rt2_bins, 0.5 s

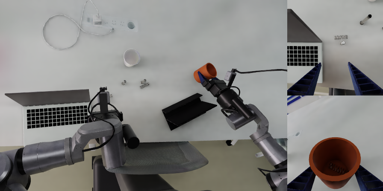R 501 -335 86, 83 23 -51, 5 -94 -35, 76. L 316 169 123, 37 3 -93, 9 -100 0, 64. Camera 292 202 912, 11 -25 -96, -3 -97 25

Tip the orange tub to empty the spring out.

0 136 158 126 173 172 93 96 128 128 128 128 128 128 96
